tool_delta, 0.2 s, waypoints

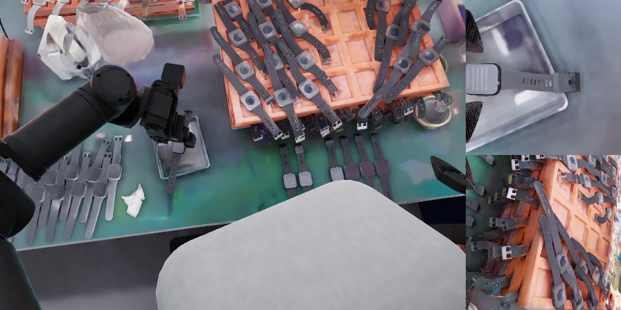R 453 641 188, -40 57 72, 87 0 49, 92. L -153 831 246, -1 100 1, 98 1 -18, 52. Camera 886, 0 97 25, 100 0 0

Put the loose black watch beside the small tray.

L499502511499500500499
